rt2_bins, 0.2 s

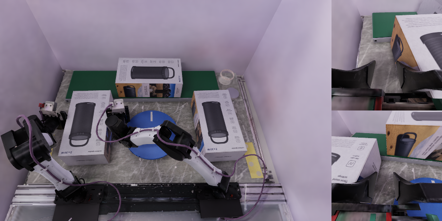R 396 165 77, 97 16 -15, 16 -99 -2, 53. L 375 439 63, 95 -16 -28, -15 -99 5, 68. Camera -184 -18 956, 55 -6 -83, -4 -100 5

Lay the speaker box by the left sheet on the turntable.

0 126 127 138 132 127 127 82 125 120 143 129 125 127 40
